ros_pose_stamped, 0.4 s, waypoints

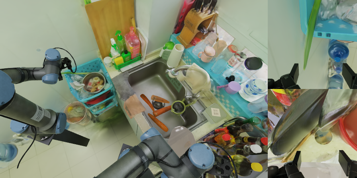R 100 -654 176, 0 -44 -90, -100 0 0, 65. L 382 410 69, 3 42 -91, -66 -68 -33, 74. Camera 26 -315 945, 43 14 -89, 31 -95 0
right_pose: {position: {x: 0.1005, y: -0.6544, z: 0.1758}, orientation: {x: 0.689, y: -0.689, z: 0.160, w: 0.159}}
right_gripper: {position: 0.0645}
left_pose: {position: {x: 0.3823, y: 0.4095, z: 0.0692}, orientation: {x: -0.913, y: 0.346, z: 0.063, w: 0.206}}
left_gripper: {position: 0.0741}

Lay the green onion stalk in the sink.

right_pose: {position: {x: 0.1006, y: -0.6543, z: 0.1760}, orientation: {x: 0.689, y: -0.689, z: 0.160, w: 0.159}}
right_gripper: {position: 0.0644}
left_pose: {position: {x: 0.3976, y: 0.4238, z: 0.0524}, orientation: {x: -0.889, y: 0.405, z: 0.049, w: 0.208}}
left_gripper: {position: 0.0560}
